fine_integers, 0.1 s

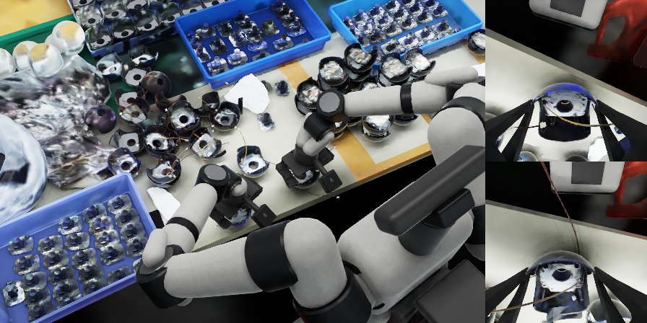R 359 -150 25, 0 0 -100, -1 100 0, 86. L 376 50 26, 0 1 -100, -23 97 1, 87. Camera -141 409 1282, 42 -31 -85, -59 -80 0
35916,-15004,2533,79,-31392,43,8634,37625,5001,2620,-3674,31192,128,8687

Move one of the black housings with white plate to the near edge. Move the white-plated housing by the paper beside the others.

35954,-14944,2319,88,-31360,-27,8792,37669,4835,2637,-3665,31185,-47,8788
